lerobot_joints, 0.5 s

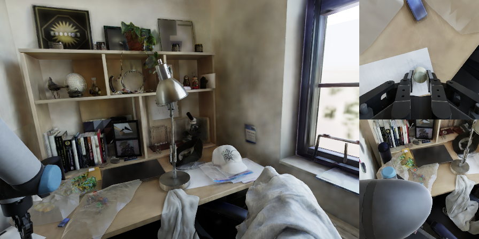R joints -154 -80 136 -146 -90 45, 294 291 37, 0 0 -100, -33 -94 0, 22. Camera -58 -381 518, 95 26 -19, 26 -96 -6
{"j1.pos": -154.3, "j2.pos": -79.9, "j3.pos": 136.3, "j4.pos": -146.5, "j5.pos": -89.9, "j6.pos": 44.9, "grip.pos": 26}

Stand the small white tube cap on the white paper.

{"j1.pos": -154.3, "j2.pos": -79.1, "j3.pos": 136.6, "j4.pos": -147.6, "j5.pos": -89.9, "j6.pos": 44.9, "grip.pos": 49}
